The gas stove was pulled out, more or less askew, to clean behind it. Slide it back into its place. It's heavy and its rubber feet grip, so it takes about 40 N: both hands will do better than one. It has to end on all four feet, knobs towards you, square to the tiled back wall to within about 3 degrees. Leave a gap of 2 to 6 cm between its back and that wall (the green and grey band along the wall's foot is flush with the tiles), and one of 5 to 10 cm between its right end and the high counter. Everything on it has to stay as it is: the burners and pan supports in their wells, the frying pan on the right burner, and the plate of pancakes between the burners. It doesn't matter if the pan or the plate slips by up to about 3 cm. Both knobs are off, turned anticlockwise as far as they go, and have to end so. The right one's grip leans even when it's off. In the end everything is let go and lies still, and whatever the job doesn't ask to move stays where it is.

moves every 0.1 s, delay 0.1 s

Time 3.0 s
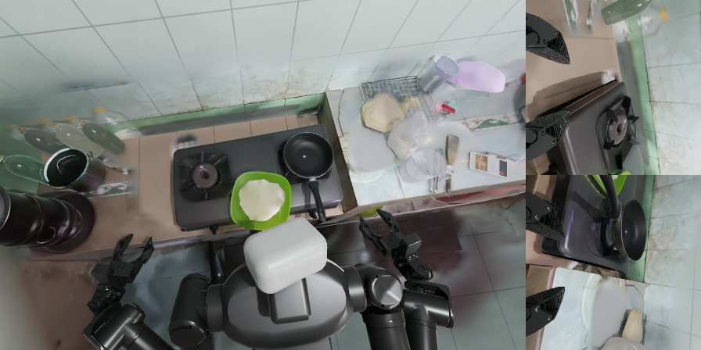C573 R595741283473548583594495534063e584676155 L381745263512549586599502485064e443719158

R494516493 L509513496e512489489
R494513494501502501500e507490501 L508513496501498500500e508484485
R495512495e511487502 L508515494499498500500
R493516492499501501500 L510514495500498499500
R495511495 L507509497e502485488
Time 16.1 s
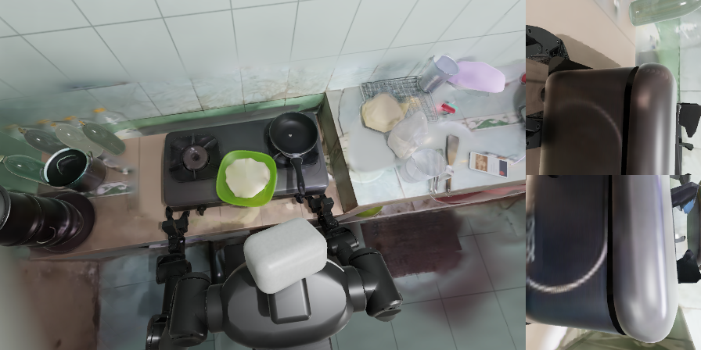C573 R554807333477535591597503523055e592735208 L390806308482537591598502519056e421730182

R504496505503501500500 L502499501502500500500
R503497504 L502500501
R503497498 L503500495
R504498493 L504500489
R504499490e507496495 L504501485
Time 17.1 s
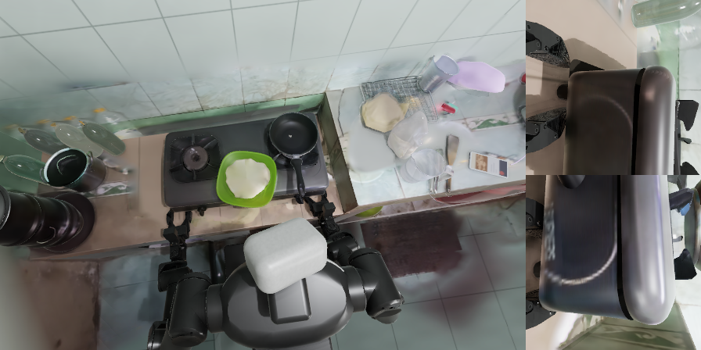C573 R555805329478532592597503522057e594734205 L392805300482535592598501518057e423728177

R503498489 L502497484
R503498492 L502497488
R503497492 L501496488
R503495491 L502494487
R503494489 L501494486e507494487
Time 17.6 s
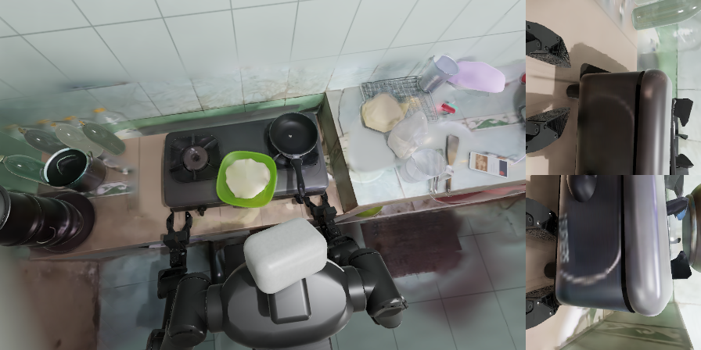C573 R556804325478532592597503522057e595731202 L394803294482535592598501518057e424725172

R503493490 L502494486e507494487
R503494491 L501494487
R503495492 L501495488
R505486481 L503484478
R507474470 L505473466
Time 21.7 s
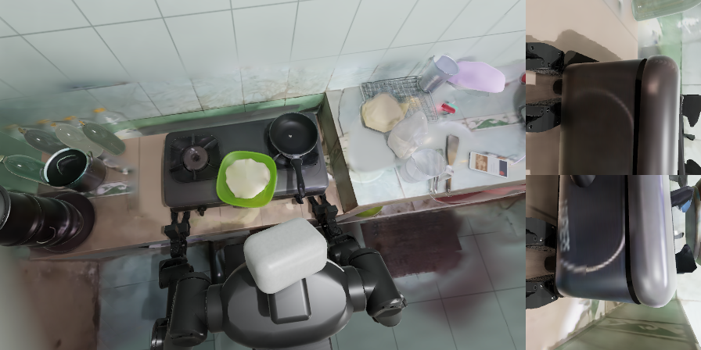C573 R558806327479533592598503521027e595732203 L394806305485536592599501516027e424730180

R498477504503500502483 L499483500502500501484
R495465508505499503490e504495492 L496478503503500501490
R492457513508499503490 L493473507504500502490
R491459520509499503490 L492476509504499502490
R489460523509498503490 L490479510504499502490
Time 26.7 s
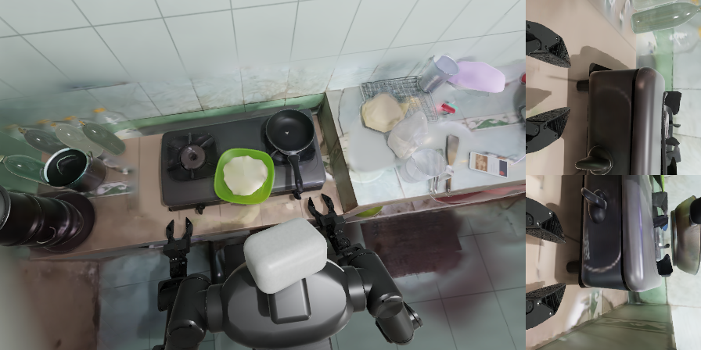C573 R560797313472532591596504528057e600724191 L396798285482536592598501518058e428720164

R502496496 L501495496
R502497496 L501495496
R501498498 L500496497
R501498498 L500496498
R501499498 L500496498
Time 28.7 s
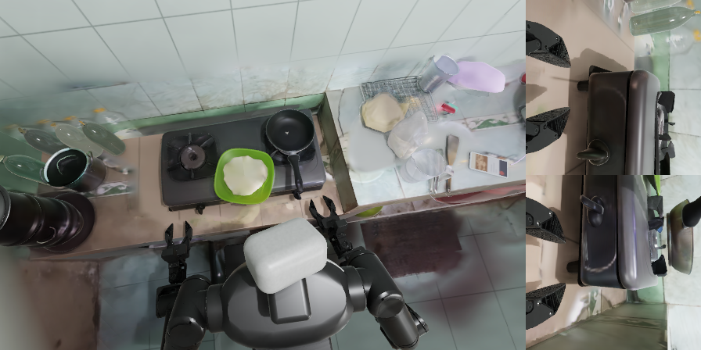C573 R560794310472532591596504528057e601721189 L397794281482536592598501519058e427716160

R501498499 L500497500
hold
hold
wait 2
L500500500
hold
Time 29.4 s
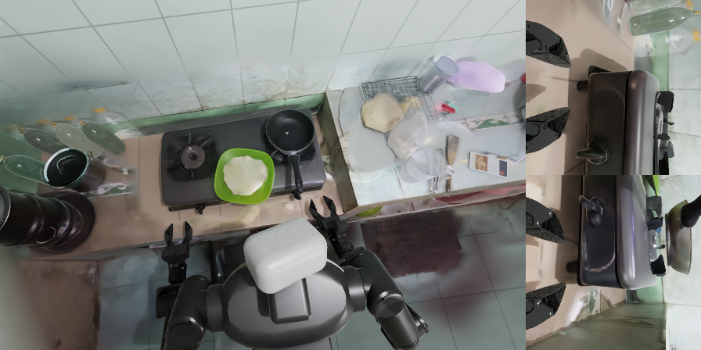C573 R560794310472532591596504528057e602720188 L397793281482535592598501519058e427715159

hold
hold
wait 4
R499483490503499500522
R497465480505499501522
R496459474506499501517
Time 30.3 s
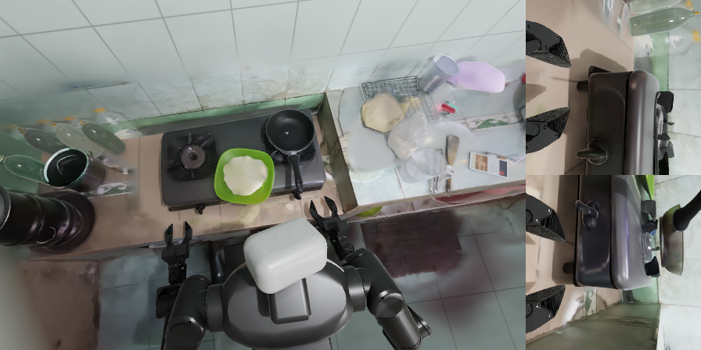C573 R560787306472528592596504529073e603717185 L397794281482535592598501519058e427715159

R496458474506499501506
R489461484504499500500
R481462494504499500500e493485482
R477460499504499501500e489490484
R479462499503500501500
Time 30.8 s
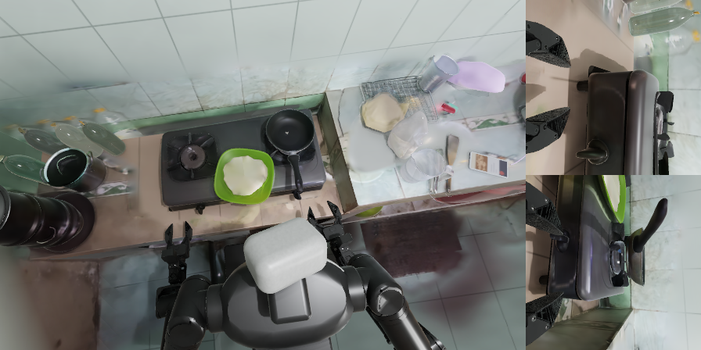C573 R553766300469519593595502531079e603707176 L397794281482535592598501519058e427715159

R479460500504500501500
R477461499504499501500
R476461499504499501500
R477461499504500501500e490493489
R477461499504500502500e489494489
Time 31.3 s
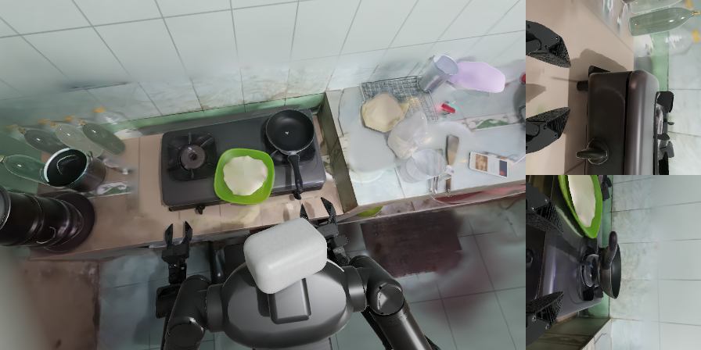C573 R541746299468512594595500532079e601702171 L397794281482535592598501519058e427715159

R478461499503499502500
R487477499
R496492500
hold
hold
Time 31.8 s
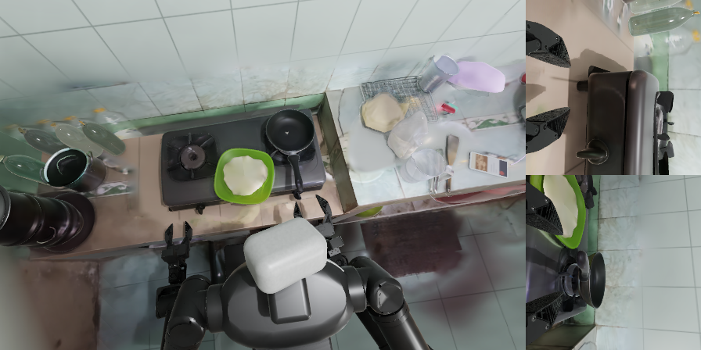C573 R536736299467509594594501533079e599701169 L397794281482535592598501519058e427715159

hold
R498500506500501500500
R496499512501502500500
R495497514
R494498513500502500500
R494499514
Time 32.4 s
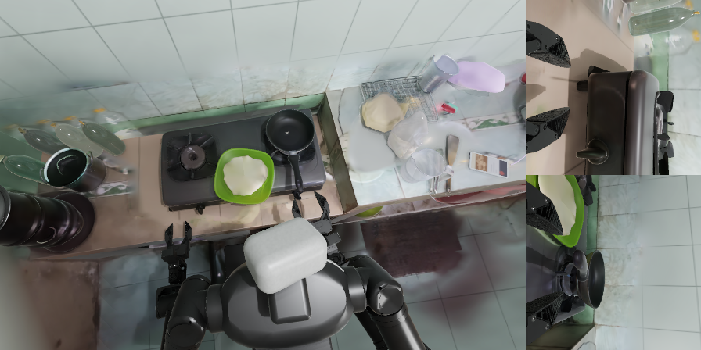C573 R534738304469510595595500531079e597706171 L397794281482535592598501519058e427715159

R494496514501502501500e500516511
R495497514e501516513
R493498513501501500500
R494499513
R494499514500502500485
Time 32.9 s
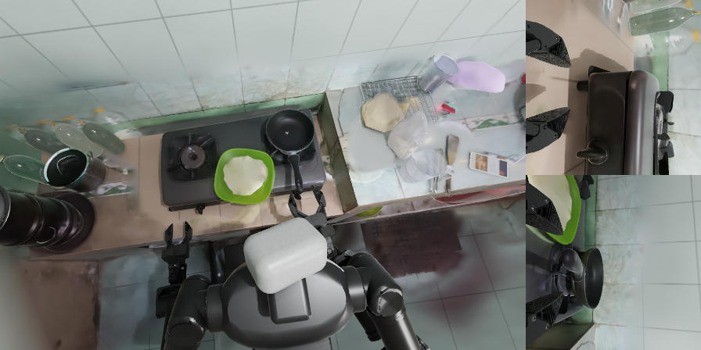C573 R531737310472509595596500528079e595713176 L397794281482535592598501519058e427715159

R495499514500504500485e497517514
R496497509501503501488e503511513
R494498509501501501500
R495501512500502500500
R496499509
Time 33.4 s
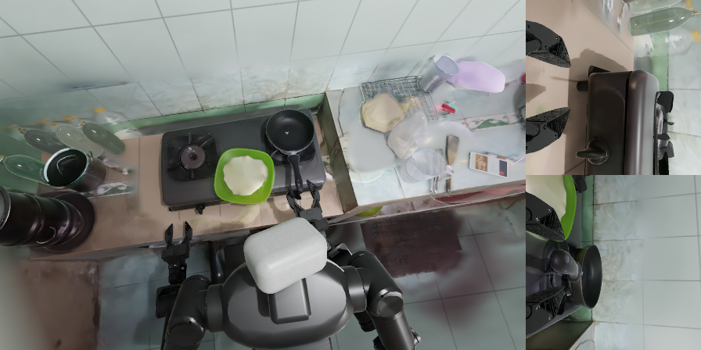C573 R529737316477510597597500523065e593719180 L397794281482535592598501519058e427715159

R498498504501501500460
R500500501500500500460e506502505
R500500501500500500460e506501505
R499499501500500500463
R499499500500500500472
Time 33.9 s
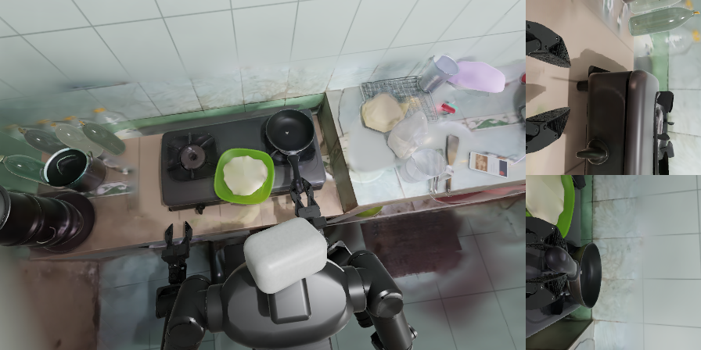C573 R529737317478509597597500523028e593721182 L397794281482535592598501519058e427715159

R499499500500500500472
R499499500500500500472
hold
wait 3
R500497500
R500495500
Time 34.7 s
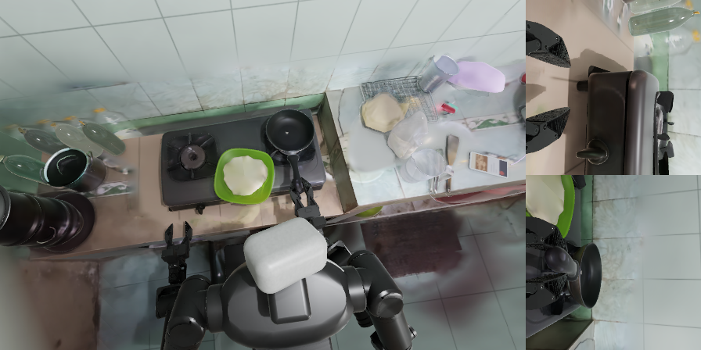C573 R529736317478510597597500522028e593721182 L397794281482535592598501519058e427715159

R501495496
R502497492e511493498
R503499490e512491497
R504499490
R504500489
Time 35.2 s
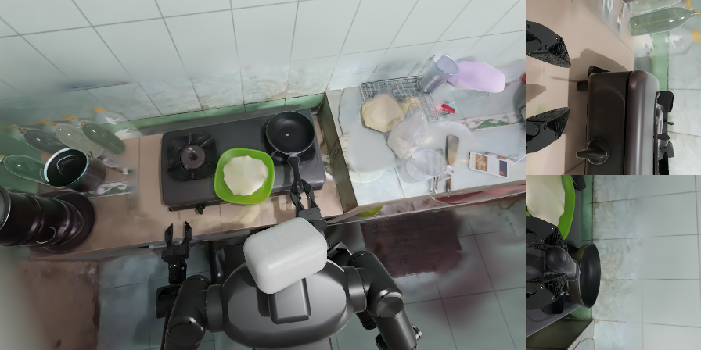C573 R530736313477510597597500523028e596718181 L397794281482535592598501519058e427715159

R504500490
R503502494
R502504498
R502503500500500500540
R502503500500500500540
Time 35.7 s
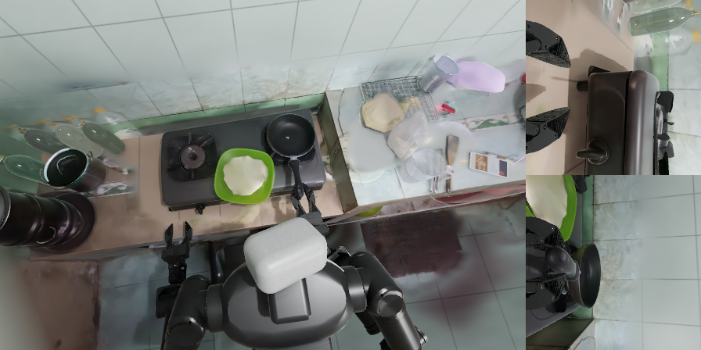C573 R530736311477509597597500523032e597716180 L397794281482535592598501519058e427715159

R502502500500500500540
R502504499500501499528
R502503500500501499515
R501503500499500500508
R501502500
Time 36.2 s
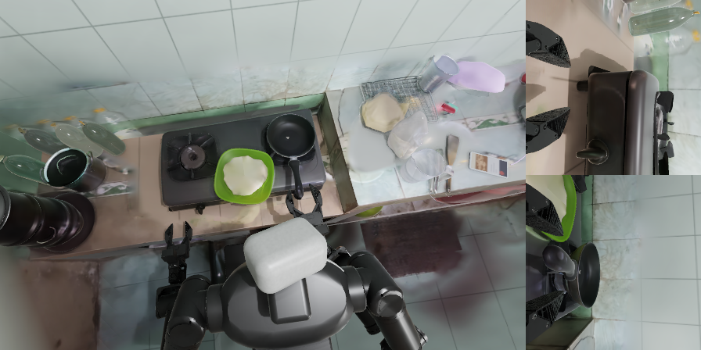C573 R530736311477509597597501523079e598715179 L397794281482535592598501519058e427715159

hold
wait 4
R503500495500498500500
R506500489500497500500
R506501488500496499500
R506501488500496500500
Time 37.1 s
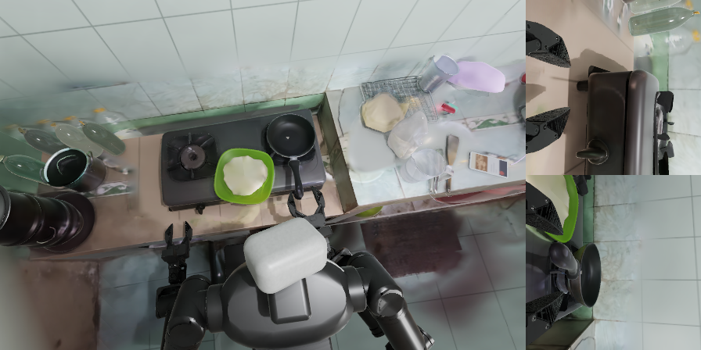C573 R532736308474509596596500526079e602711178 L397794281482535592598501519058e427715159

R507501488500496500500
R506503488499496499500
R506503489499497499500
R505501489
R505502489500498500500e502487493
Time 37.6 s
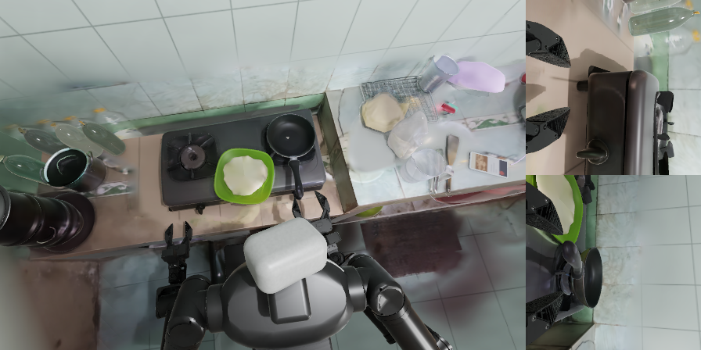C573 R535736302469508595595500531079e607704177 L397794281482535592598501519058e427715159

R504503490
R505503492
R504501492
R503502494499499500500
R503502494
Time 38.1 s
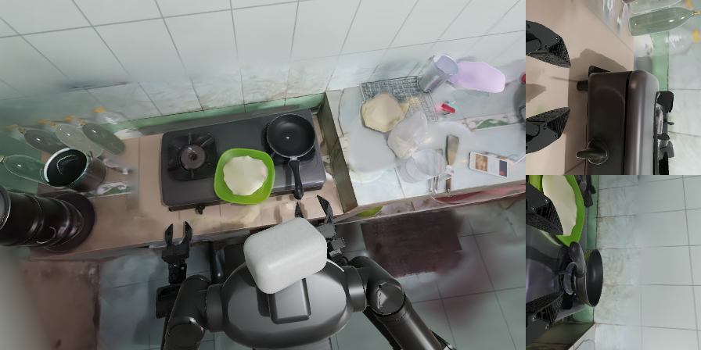C573 R537736298467509594594501533079e608699174 L397794281482535592598501519058e427715159

R502501494
R502502494500499499500
R502502495
R502502496
R502501496
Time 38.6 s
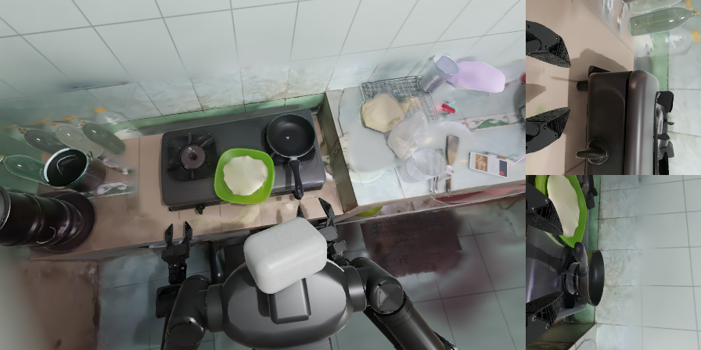C573 R539736296466509594594500534079e610696174 L397794281482535592598501519058e427715159

R501501496500499500500
R501501496
R501502496
R501502497
R501501497
